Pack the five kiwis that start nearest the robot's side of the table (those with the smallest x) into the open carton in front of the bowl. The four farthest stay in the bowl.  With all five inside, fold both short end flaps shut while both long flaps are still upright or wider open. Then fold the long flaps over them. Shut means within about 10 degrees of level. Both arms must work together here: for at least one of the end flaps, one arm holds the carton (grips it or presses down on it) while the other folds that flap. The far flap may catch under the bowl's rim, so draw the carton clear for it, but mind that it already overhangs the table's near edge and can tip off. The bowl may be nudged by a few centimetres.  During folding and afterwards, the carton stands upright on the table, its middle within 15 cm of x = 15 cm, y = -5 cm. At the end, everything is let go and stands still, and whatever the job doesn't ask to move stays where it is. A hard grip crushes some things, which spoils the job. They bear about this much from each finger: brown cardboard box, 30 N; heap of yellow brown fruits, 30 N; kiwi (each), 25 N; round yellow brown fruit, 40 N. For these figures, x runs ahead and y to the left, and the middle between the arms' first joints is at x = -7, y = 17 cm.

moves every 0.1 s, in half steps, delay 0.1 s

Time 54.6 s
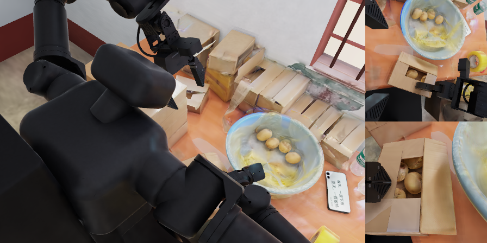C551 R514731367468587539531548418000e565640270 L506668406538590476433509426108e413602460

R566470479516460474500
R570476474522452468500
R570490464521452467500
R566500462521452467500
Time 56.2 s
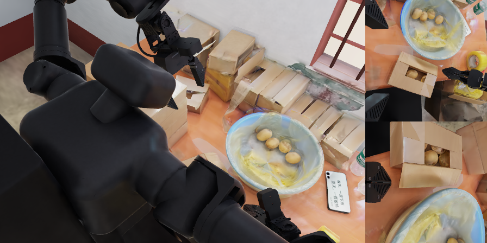C551 R552737351473575561592500540000e560618262 L506668406538590476433509426108e413602460

hold
hold
hold
R490520510
R484542518503498501500
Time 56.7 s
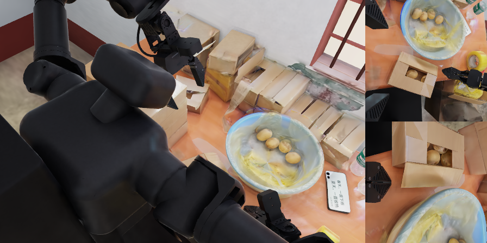C551 R552739351473575561592500540000e561620262 L506668406538590476433509426108e413602460

R480536538
R483522553
R495476547
R506442527
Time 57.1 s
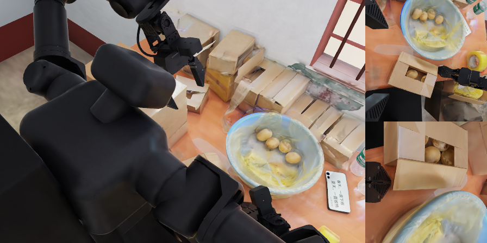C551 R548744358472575561591501541000e563627264 L506668406538590476433509426108e413602460

R502430506
R487432499
R469438497
R457446498499500498500
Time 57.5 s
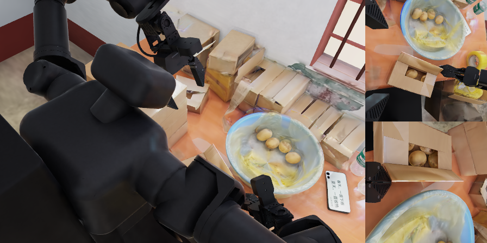C551 R547732360473574561591500541000e561618262 L506668406538590476433509426108e413602460

R446460503491500497500
R440468507484500494500
R432482514482498491500
R432494517478496489500
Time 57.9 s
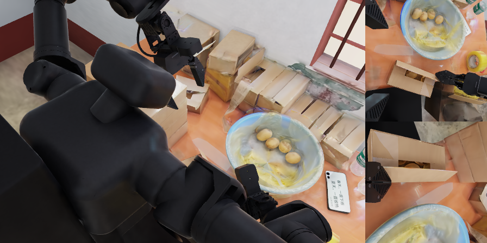C551 R537726359476581554592501539000e559613262 L506668406538590476433509426108e413602460

R437504521479496490500e539582529
R448508526484496491500
R458518524491496494500
R465520526496496498500
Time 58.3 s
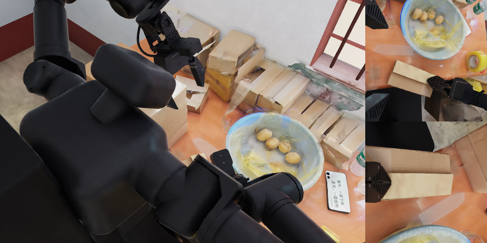C551 R526728361482590540592500540000e565628267 L506668406538590476433509426108e413602460

R481512515
R497500509
R507498503
R504500502
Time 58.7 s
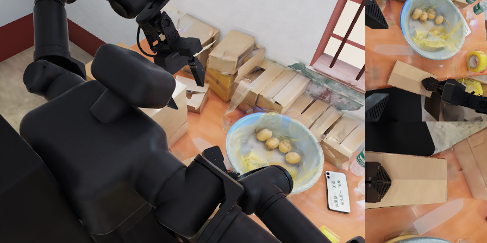C551 R522730364482590539591501541000e567639271 L506668406538590476433509426108e413602460

hold
R504500502
hold
hold
hold
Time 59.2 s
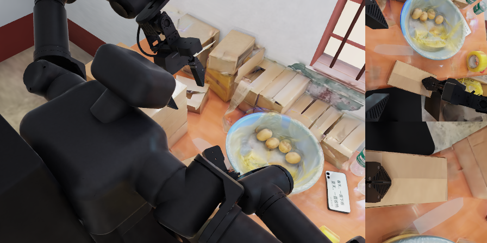C551 R523730364482590539591500541000e567637271 L506668406538590476433509426108e413602460

hold
R504476492
R506454484
R523438477501502502520
R537434470501504504520
R563436462497506507540
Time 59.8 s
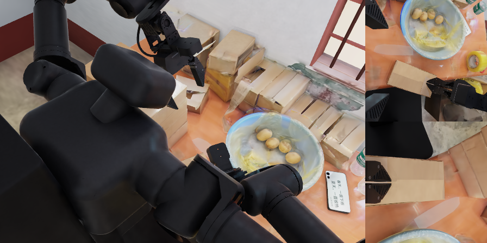C551 R525721360480590539592503540008e564623267 L506668406538590476433509426108e413602460

R573438455497508509540
R585444454496510508540
R579446453494510509540
R564456469497508507540e445440494
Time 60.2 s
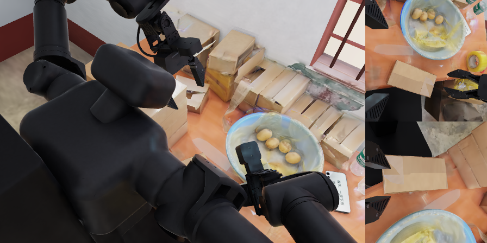C551 R537708352473589537592513536056e550598260 L506668406538590476433509426108e413602460

R549468476498506504540e463458499
R523486484499504503532
R509498496500502500519
R499502498500500500509
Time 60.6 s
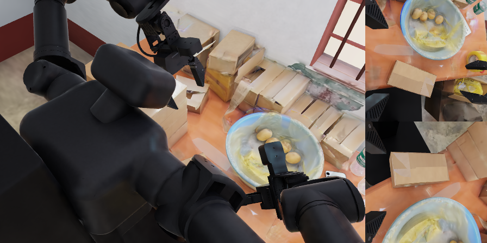C551 R545703348472588538593516533102e542590259 L506668406538590476433509426108e413602460

hold
hold
hold
hold
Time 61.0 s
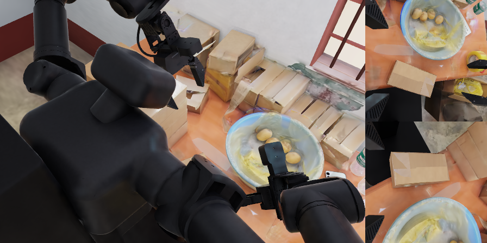C551 R545703348472588538593516533108e542590258 L506668406538590476433509426108e413602460

hold
hold
hold
hold
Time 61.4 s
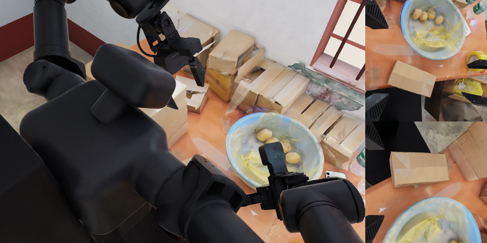C551 R545703348472588538593516533108e542590258 L506668406538590476433509426108e413602460

hold
hold
hold
hold
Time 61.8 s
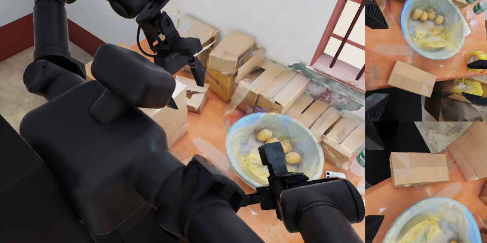C551 R545703348472588538593516533108e542590258 L506668406538590476433509426108e413602460

hold
hold
hold
hold
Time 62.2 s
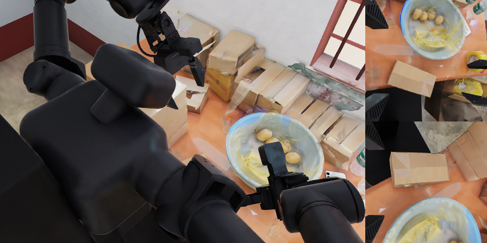C551 R545703348472588538593516533108e542590258 L506668406538590476433509426108e413602460

done
